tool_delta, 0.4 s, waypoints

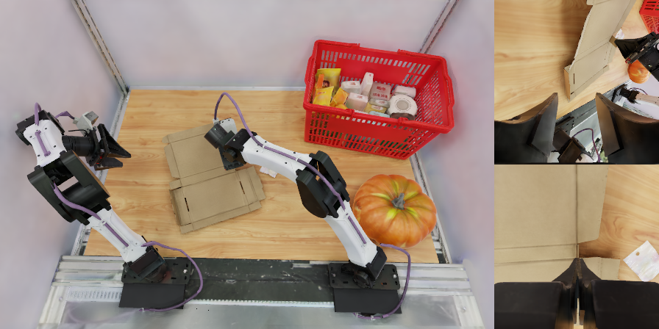R -60 889 519, -10 85 51, 96 -6 29, 1. L -392 774 473, 62 68 39, 68 -71 16, 50. Camera 952, -1 87 50, 100 2 0

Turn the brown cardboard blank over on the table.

R507492515501504509499 L500500500500500500501
